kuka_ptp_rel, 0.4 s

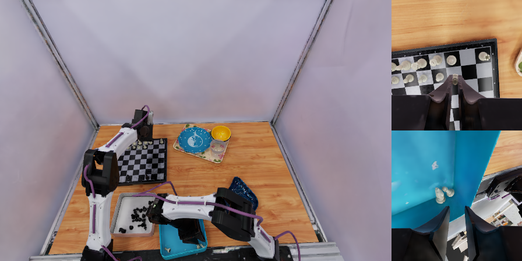R joints 73 123 90 -88 6 65, 65 -47 64, -4 -51 -86, 19 -85 50, 24. L joints -11 130 109 -29 -4 -4, 561 205 87, 64 -6 -77, -9 -100 0, 8. Camera -108 -16 886, 67 -4 -74, -4 -100 1

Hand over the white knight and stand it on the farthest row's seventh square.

R: PTP_REL {A1 0.58, A2 -0.37, A3 -3.97, A4 2.58, A5 -0.41, A6 0.49}
R: GRIP(23.5)
L: PTP_REL {A1 -0.14, A2 0.64, A3 -0.88, A4 1.16, A5 -0.31, A6 0.09}
L: GRIP(0.8)
